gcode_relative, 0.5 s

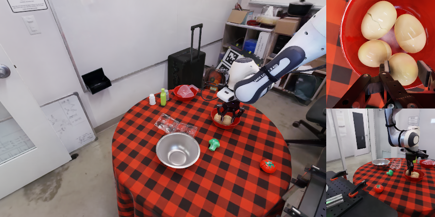R 578 -208 58, 0 1 -100, -86 -52 -1, 46. Camera 305 489 699, 58 -52 -63, -68 -73 -4

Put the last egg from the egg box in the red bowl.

G91 G1 X0.7 Y0.0 Z-0.2 A0.1 B0.2 C0.2 S56.4
